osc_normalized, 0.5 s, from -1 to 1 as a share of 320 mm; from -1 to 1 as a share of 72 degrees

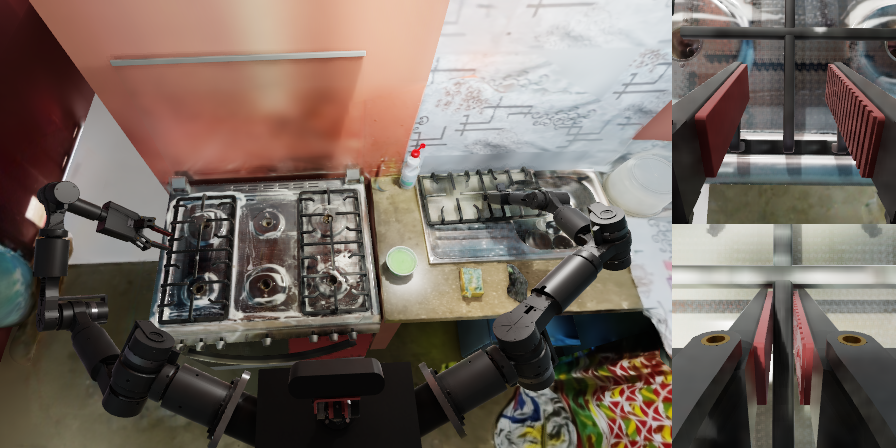R 702 -648 58, 56 1 -83, 3 -100 1, 10. L 486 550 205, 2 -52 -86, -100 -3 0, 45. Camera -97 3 1366, 47 -2 -88, -5 -100 0

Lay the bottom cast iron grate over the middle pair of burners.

[-0.027, 0.002, 0.054, 0.000, 0.000, 0.000, 0.99, 0.000, 0.000, 0.000, 0.000, 0.000, 0.000, -0.08]
